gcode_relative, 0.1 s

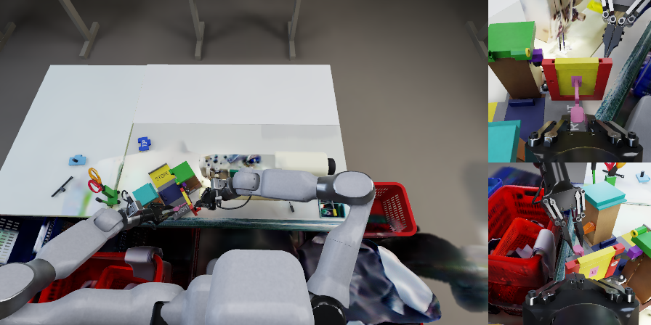R 361 212 121, -12 73 -67, 99 17 0, 0. L 356 305 82, 37 -54 -76, -84 -54 -3, 19. Camera 59 -20 1171, 43 3 -90, 2 -100 -2

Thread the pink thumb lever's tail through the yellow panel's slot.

T2 G91 G1 X1.2 Y-1.6 Z0.1 A0.0 B0.0 C0.0 S0.0
